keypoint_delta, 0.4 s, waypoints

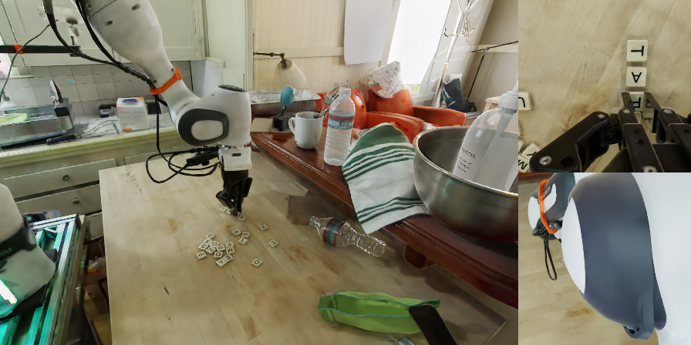R -64 458 638, 0 100 0, 57 0 82, 17. Camera 478, 0 46 89, 100 -1 0

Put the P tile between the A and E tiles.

R499507500491499486509499514
